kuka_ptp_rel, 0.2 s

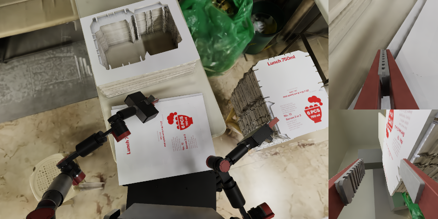R joints 108 -94 -120 -94 108 -85 -23, 424 -402 175, 65 -74 -17, -11 12 -99, 44. L joints -115 -80 144 -97 -17 59 -12, 539 105 37, 50 -50 -71, -71 -70 -1, 0. Camera 199 17 1141, 26 4 -97, 6 -100 -2

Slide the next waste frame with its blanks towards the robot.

R: GRIP(42.9)
L: PTP_REL {A1 0.36, A2 1.48, A3 0.71, A4 -1.77, A5 -1.79, A6 -0.40, A7 1.89}
